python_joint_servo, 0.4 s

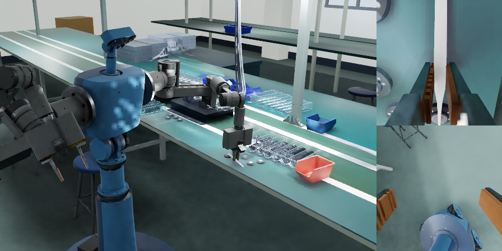R joints -120 5 115 -80 113 62, 318 -485 303, 49 3 -87, -54 -77 -33, 68. L joints -1 40 -94 -87 91 -14, 402 398 20, -6 4 -100, -51 -86 0, 9. Base. Camera 1140 -1194 815, -50 80 -34, 85 53 0
right.servo_j([-2.090, 0.091, 2.005, -1.390, 1.970, 1.075])
right.gripper.move(0.068)
left.servo_j([-0.016, 0.705, -1.638, -1.526, 1.586, -0.236])
left.gripper.move(0.009)
base.move(0.000, 0.000, 0.000)

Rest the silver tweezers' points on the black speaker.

left.gripper.move(0.024)
base.move(0.000, 0.000, -0.001)
